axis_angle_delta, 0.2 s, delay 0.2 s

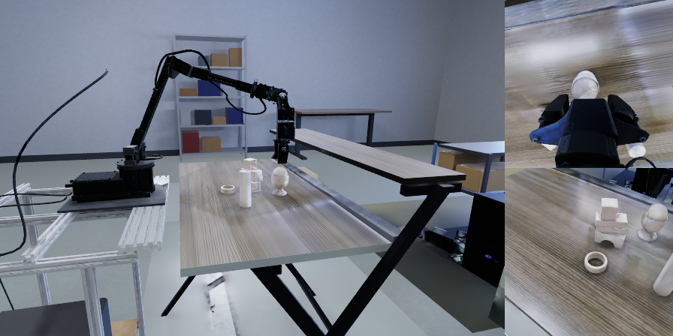R 389 -75 111, 1 -1 -100, -18 -98 1, 56. Camera 111 -864 283, 24 94 -24, 97 -24 0

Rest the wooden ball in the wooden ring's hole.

position: 0.0 0.3 -0.7; rotation: 0.16 0.83 0.54 0.9
